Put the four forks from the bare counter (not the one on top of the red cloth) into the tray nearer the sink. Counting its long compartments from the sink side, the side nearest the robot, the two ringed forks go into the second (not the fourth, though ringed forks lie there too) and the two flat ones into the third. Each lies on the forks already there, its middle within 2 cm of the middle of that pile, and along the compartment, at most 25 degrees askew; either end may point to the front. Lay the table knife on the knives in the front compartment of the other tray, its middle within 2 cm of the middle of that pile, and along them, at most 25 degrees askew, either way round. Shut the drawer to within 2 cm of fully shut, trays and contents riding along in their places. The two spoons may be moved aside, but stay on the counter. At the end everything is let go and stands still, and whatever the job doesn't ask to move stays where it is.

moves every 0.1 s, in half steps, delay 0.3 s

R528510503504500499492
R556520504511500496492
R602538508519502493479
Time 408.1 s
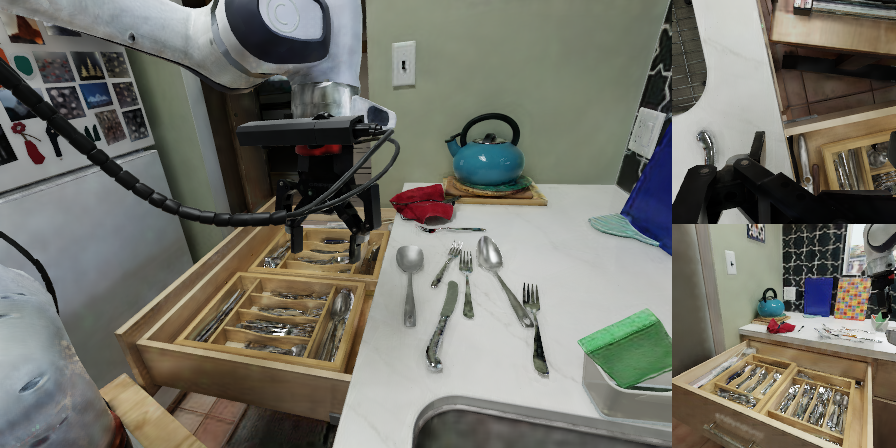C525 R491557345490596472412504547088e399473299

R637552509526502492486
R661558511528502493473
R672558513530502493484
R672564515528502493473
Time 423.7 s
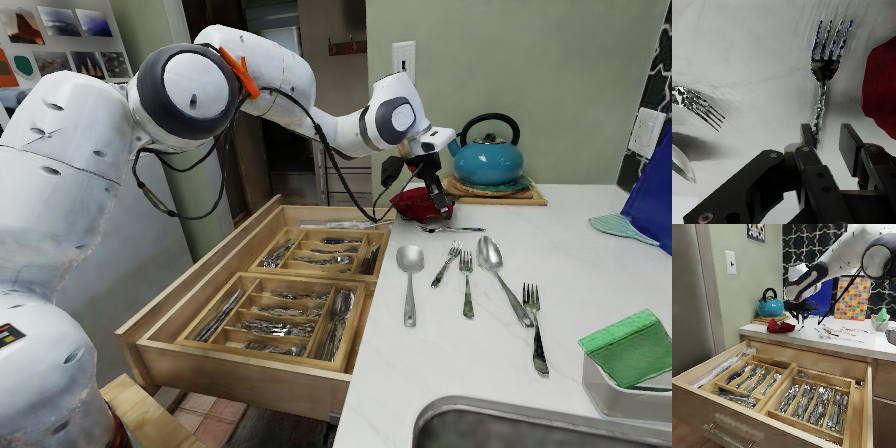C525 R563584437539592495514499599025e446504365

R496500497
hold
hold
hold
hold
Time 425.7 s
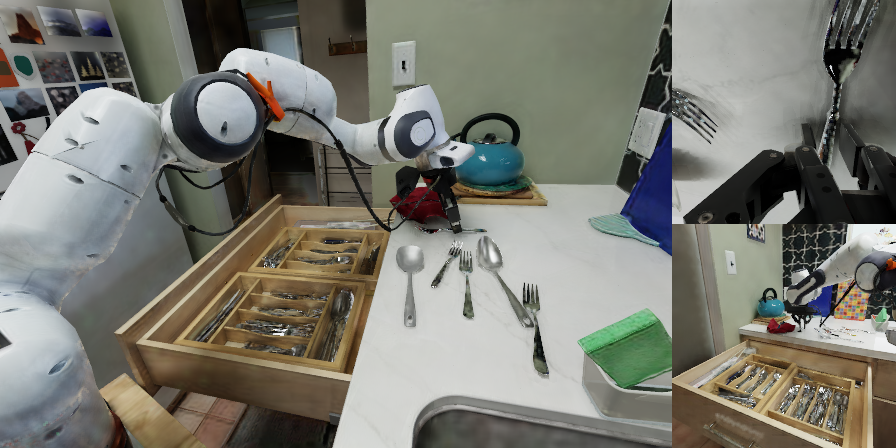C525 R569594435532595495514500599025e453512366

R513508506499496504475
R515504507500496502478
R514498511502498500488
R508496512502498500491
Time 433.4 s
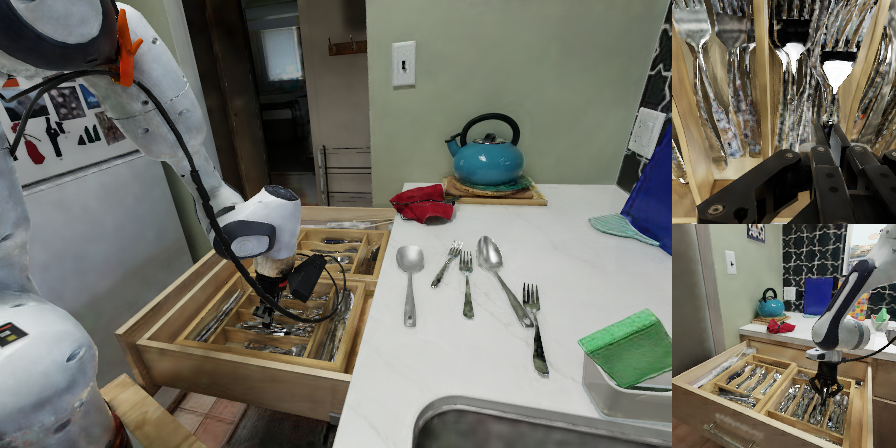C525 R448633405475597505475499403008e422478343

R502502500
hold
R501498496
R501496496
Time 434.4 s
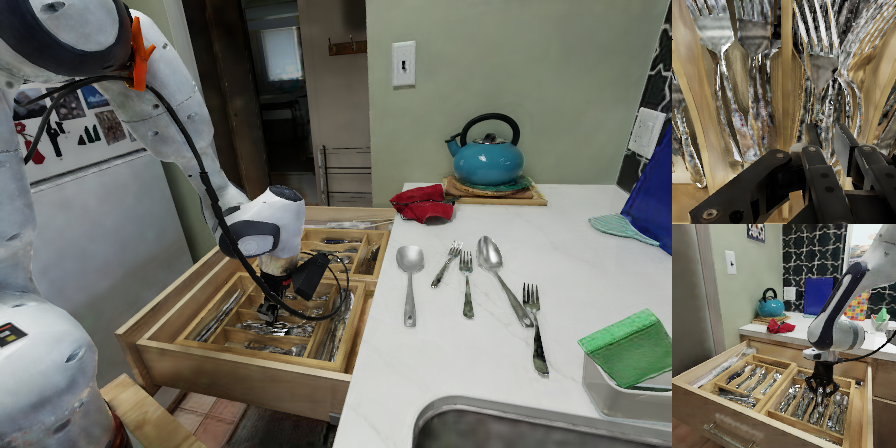C525 R449634407475597506474500403018e423479344

R498496498
R498496498
R498464498500502500500
R499432496498504500500
R503380494496510499500
R504338489494516501500
R528318479492528501500
R552314473490538500500
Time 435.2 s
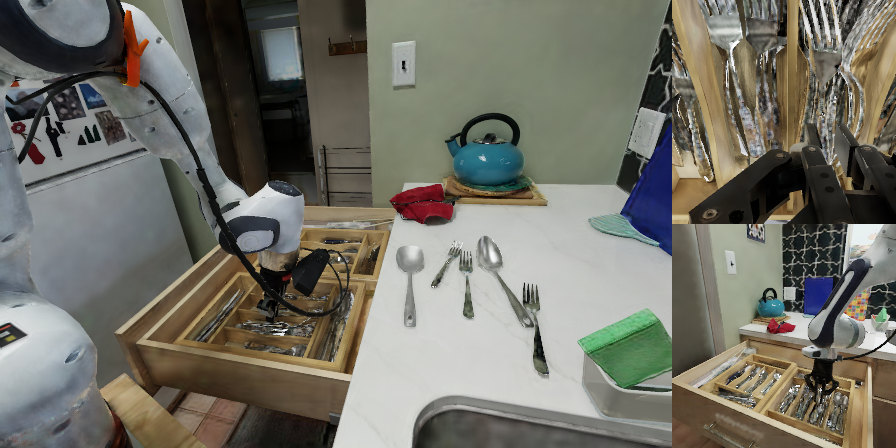C525 R450629409476597507473500404018e421477339

R587332467486550499500
R612352465482560499500
R632374467480566498500
R641388471478570498500
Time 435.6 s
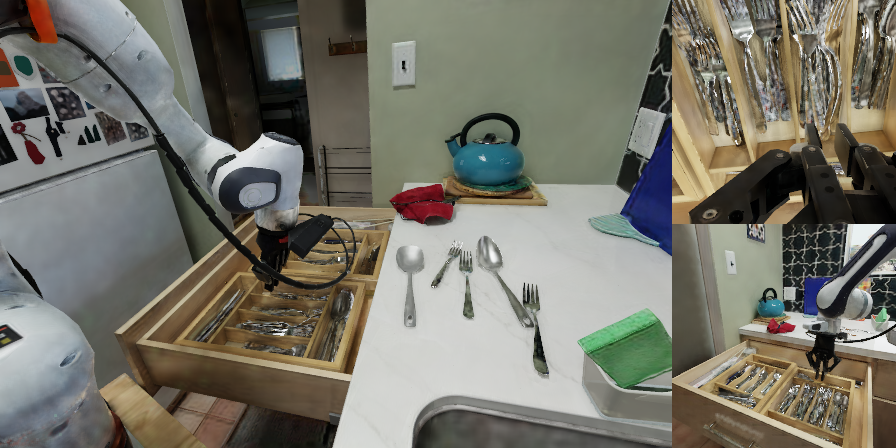C525 R456602407479597507457497410018e413472324

R651406473478576498500
R657416474478580498500
R667438475478586498500
R677454477478590500500
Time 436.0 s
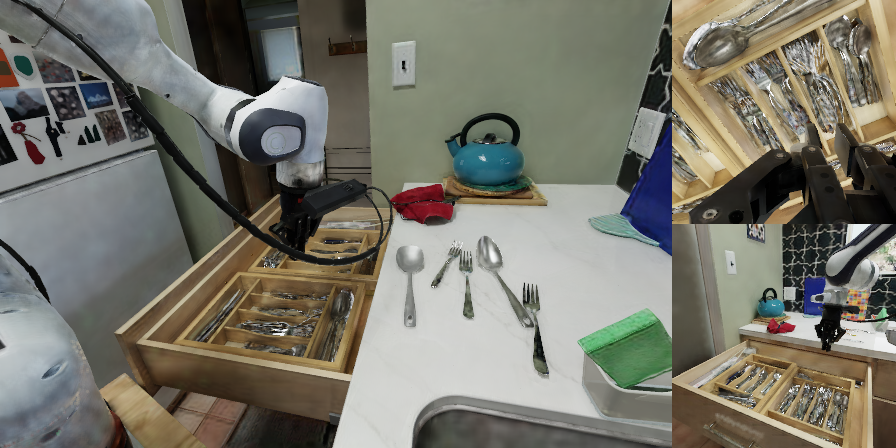C525 R477583402484598508427494432018e411472317

R685478479478594500505
R693496480478598498505
R695510480480600498506
R697518481480600496500
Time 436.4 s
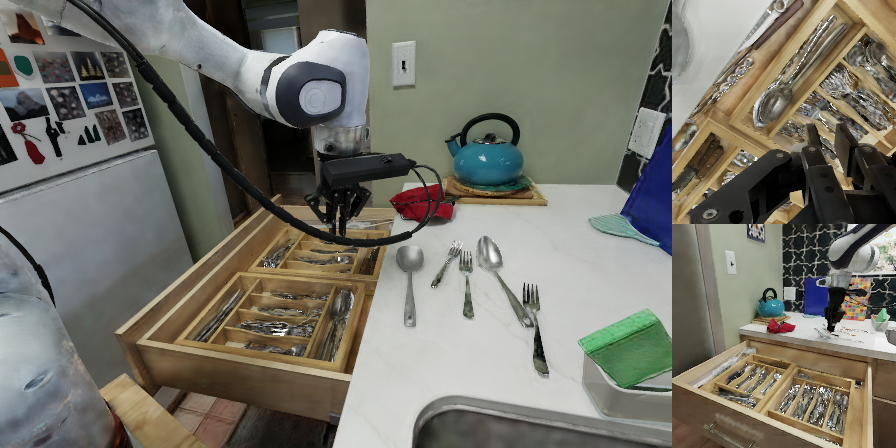C525 R501571397491599507404493472019e417473321

R695528480482600497500
R693534480485598495500
R647560486486574498500
R605584495488550500500
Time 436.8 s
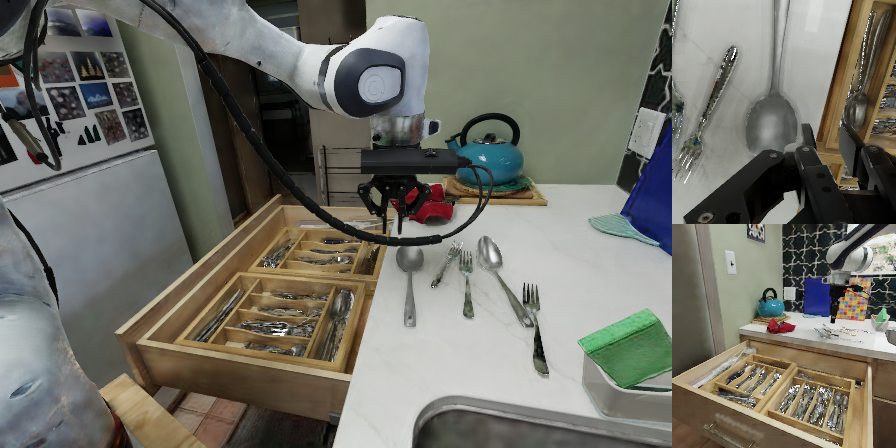C525 R529571393497600505403496524025e429477329

R560572505492526501500
R536548513494514501500
R522522512496508499500
R518506511
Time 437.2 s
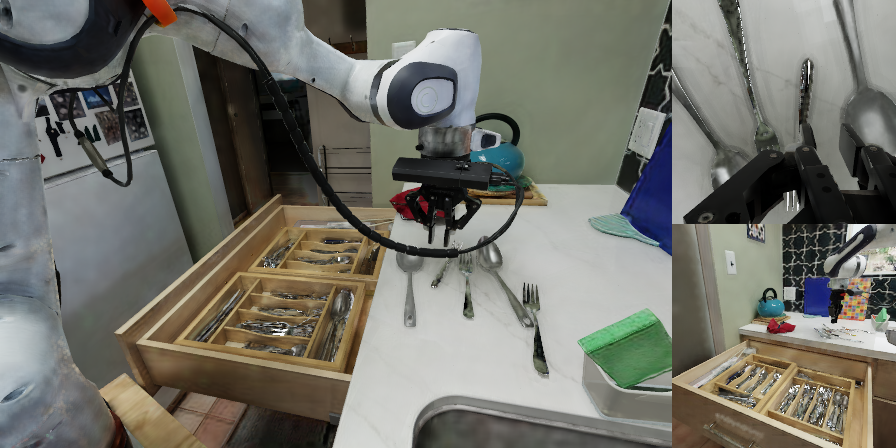C525 R546580390499600501415499553025e440482336

R514502511
R513506508
R509510506
R505510505
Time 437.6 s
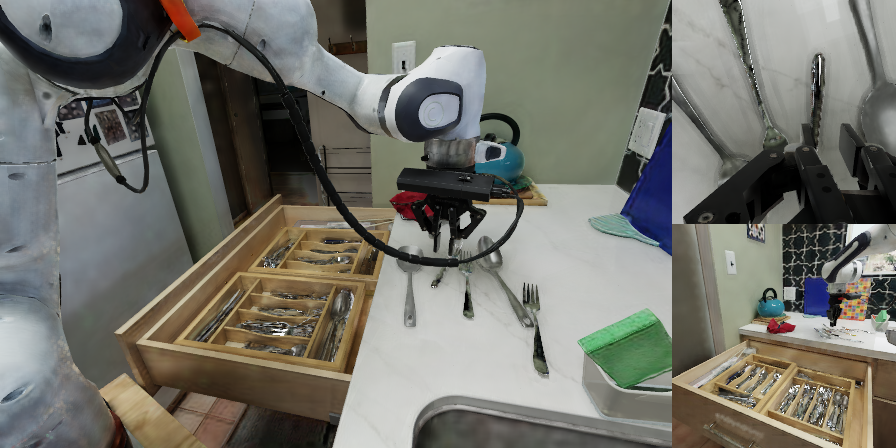C525 R547582391500600501417499555025e443484339

R501508504
hold
hold
R496496497
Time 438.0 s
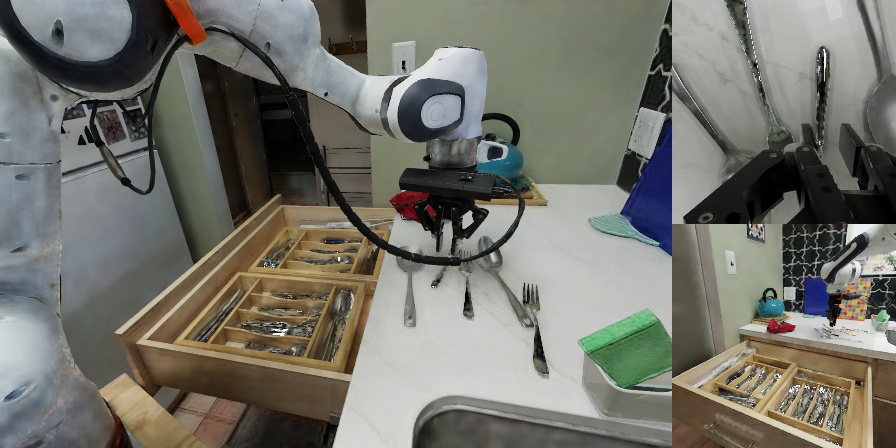C525 R549583391500600500417500556025e443485340

R496496497
R494496497
R494498497
R494498499
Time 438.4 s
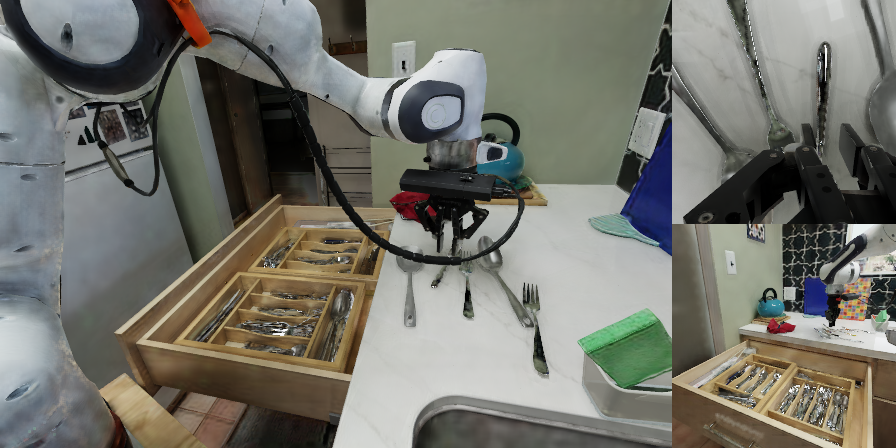C525 R549583392500600499417501556025e444486341

R496498499
R496498499
hold
R497520504
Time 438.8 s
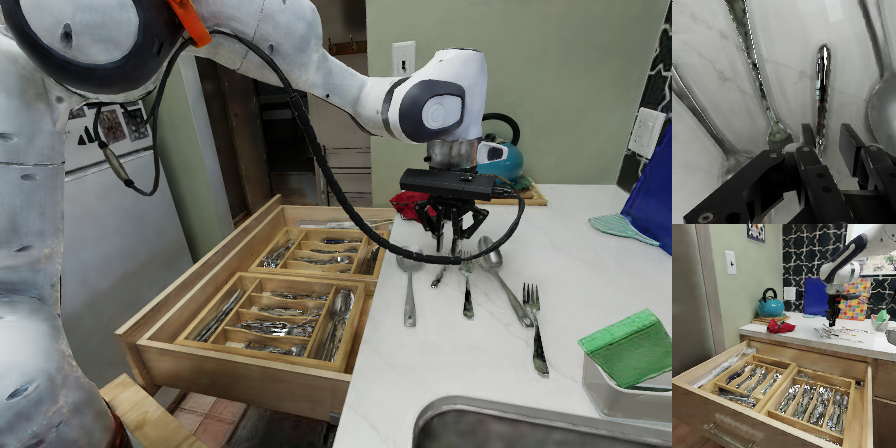C525 R549583392500600499417500556025e444486341

R498542510
R498560510
R500574510
R504570509
R505560507
R505540507
R505524507
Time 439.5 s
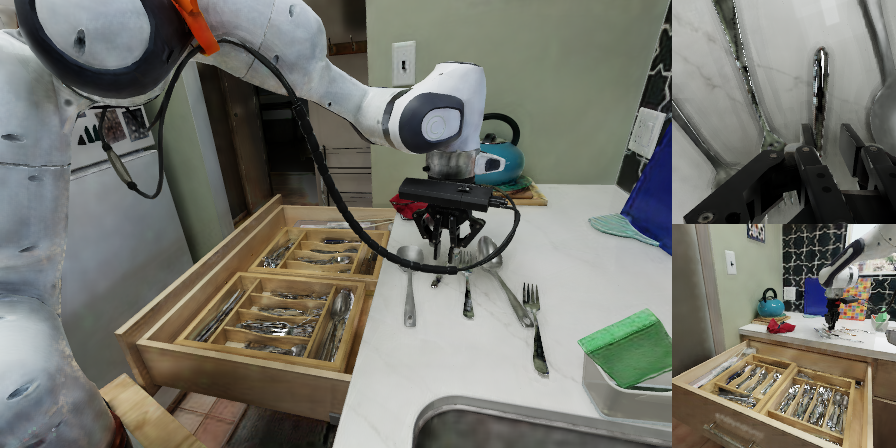C525 R548590392498600498417499556025e445487342

R505514507505498497500
R505510507505498497500
R503510505503498496475
R502508502502498498475
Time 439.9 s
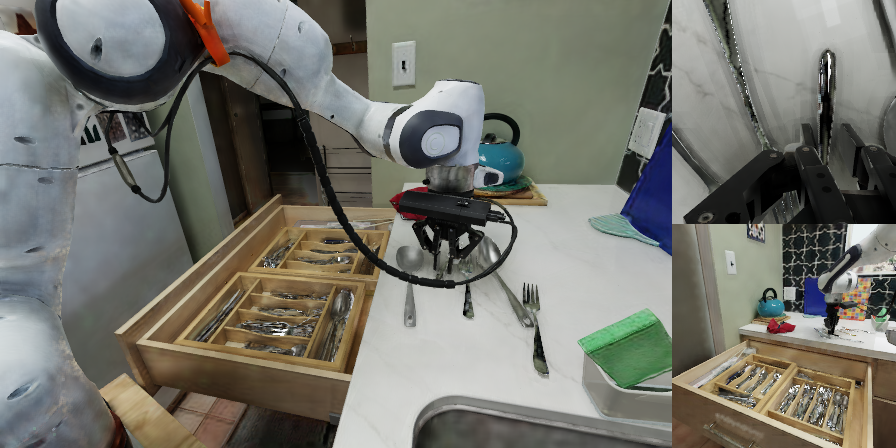C525 R548594392498600498418499557025e447488343

R500506498502498498478
R501502496500498500488
R501502496500498500491
R499500496500500500491
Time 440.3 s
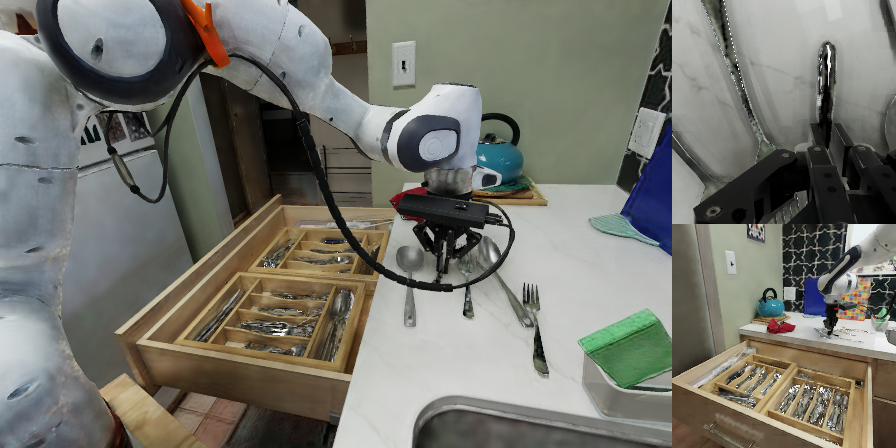C525 R548595393500600500418500557009e447488343

R499500496500500500491
hold
hold
hold
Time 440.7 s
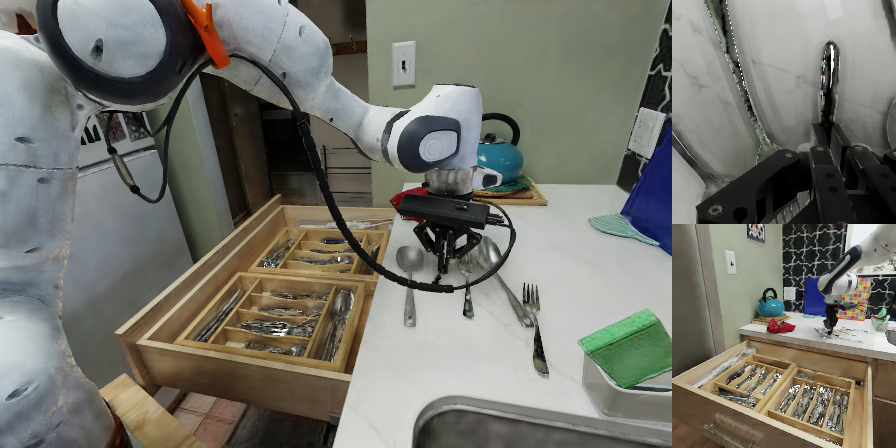C525 R549595393500600500417500556009e446488343

hold
R496480497
R496460497
R498438500
R496420499
R496432499
R498448498
R501468496
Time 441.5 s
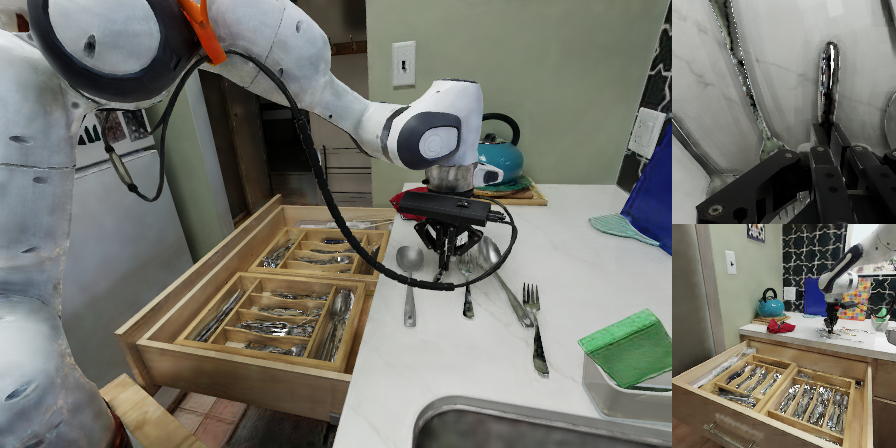C525 R549591393500600501417500556009e445487342

R503480496495500503491
R503486496493500503491
R502484498493500503491
R506486499
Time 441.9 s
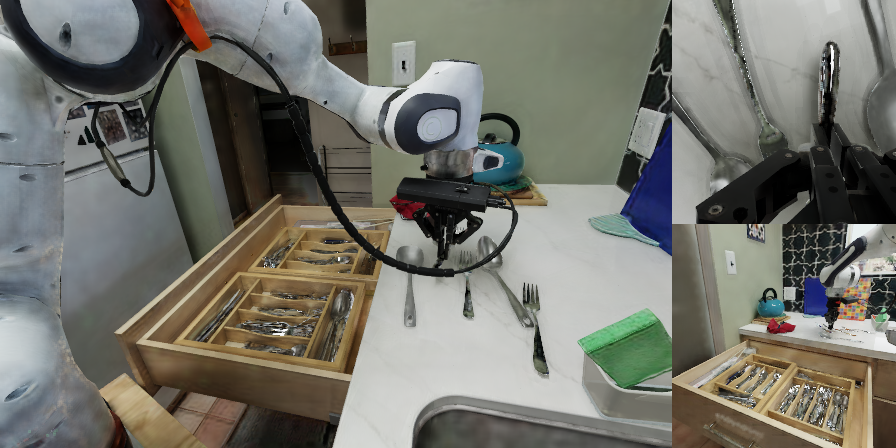C525 R548587393501600502417499556009e444486340

R508490501
R508496503
R506502501
R506506501
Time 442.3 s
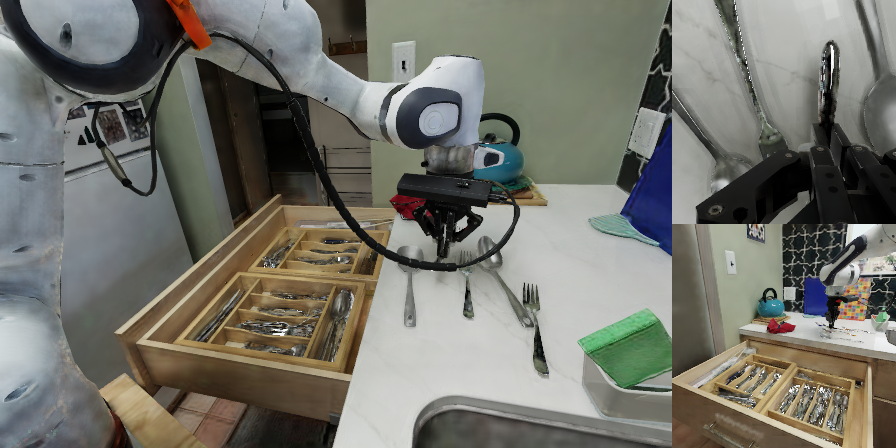C525 R548584393499600500417499555009e444486340

R504506501
R502504500
hold
hold
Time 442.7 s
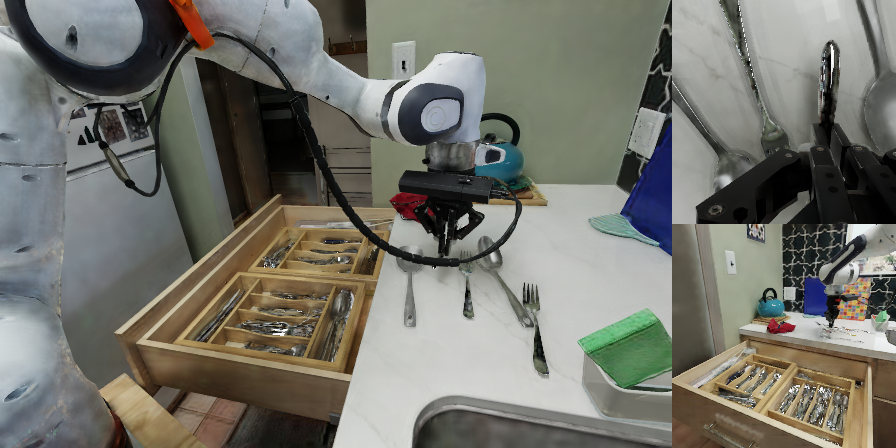C525 R548585393499600500417499556009e444486341

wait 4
R469486504500510498491
R441472510500520498491
R392460515500534498491
R349450515502546498491
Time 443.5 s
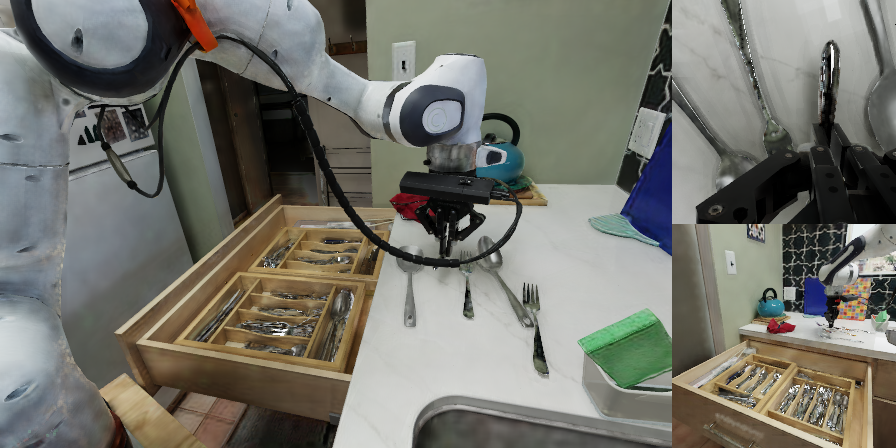C525 R549585393499600499418500557009e443486341

R317460512502554498491
R300474506505558497491
R296500504505558497491
R300522504505560495491
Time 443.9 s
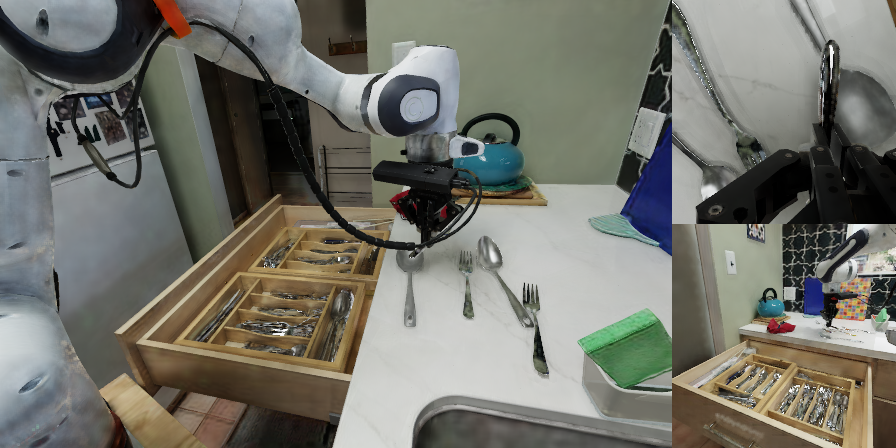C525 R535579398500600498432502574009e435481337

R304536507505560493491
R308540508506560491491
R311540509508560491491
R314538507508558491491
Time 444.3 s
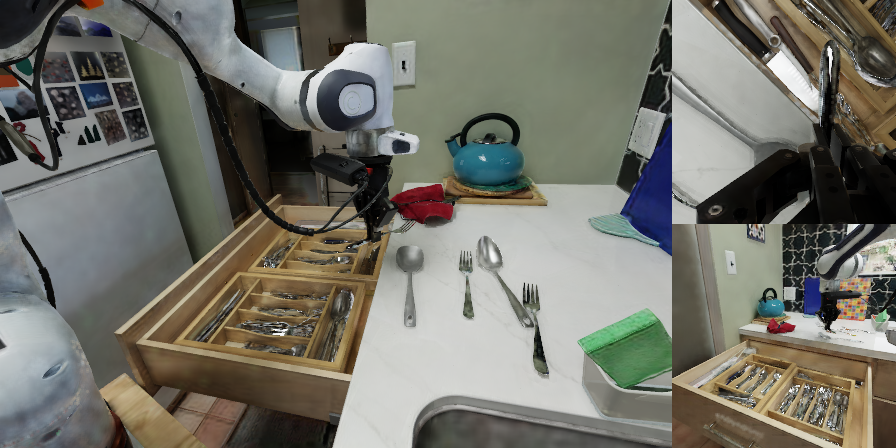C525 R507579401500600497459503591009e422474328

R320542504508558491491
R325546503508558491491
R341566502506554491491
R353584502507550493491
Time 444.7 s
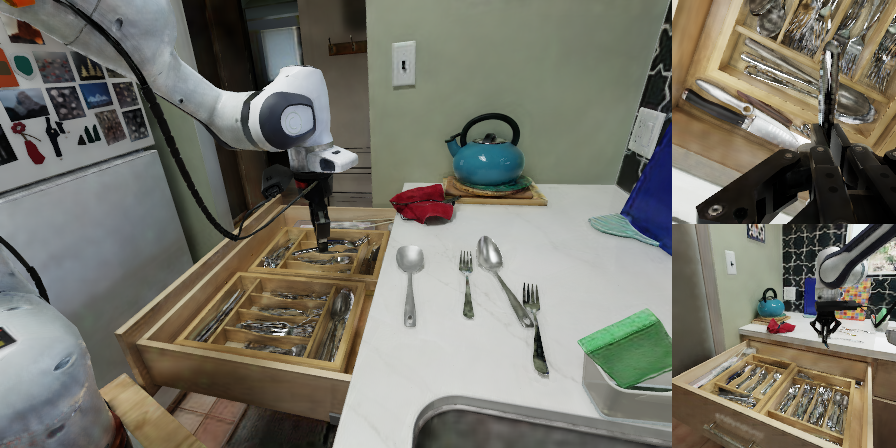C525 R480585405501600497489503599009e413472321

R382612499507540493491
R407632497507534495491
R438648493505524497491
R462658495502516498491
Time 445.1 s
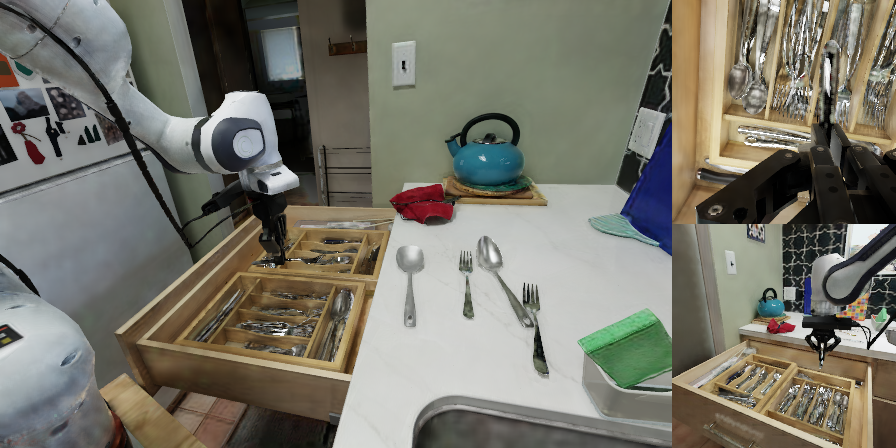C525 R457596408504600497515502599009e408472319

R482652497502508500491
R492642499
R498610500
R500582500
